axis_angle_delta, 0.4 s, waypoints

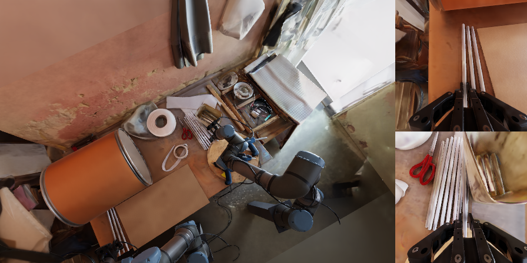R 664 -63 36, 24 10 -96, 39 -92 0, 19. L 227 771 21, 43 3 -90, 6 -100 0, 10. Camera 345 183 1400, 27 -10 -96, -34 -94 0

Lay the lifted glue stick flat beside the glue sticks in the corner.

right position: 0.0 0.1 -0.6; rotation: 0.43 -0.78 -0.46 0.1; gripper: 1.9
left position: -0.1 0.3 0.2; gripper: 2.5
